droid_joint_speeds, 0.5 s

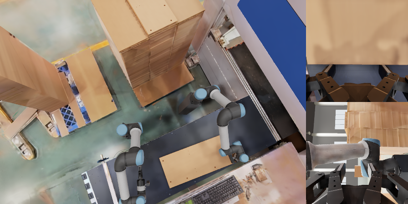R joints -326 -53 75 -22 -87 -90, 400 -422 251, -94 34 0, 1 1 -100, 44. L joints -68 -48 82 -124 -88 88, 721 505 14, 0 4 -100, -100 9 0, 85. Camera 196 -194 1941, -18 8 -98, 42 91 0

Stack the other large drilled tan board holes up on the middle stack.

[0.00, 0.00, 0.00, 0.00, 0.00, 0.00, 0.48, -0.08, -0.02, 0.04, -0.02, 0.01, -0.06, 0.00]
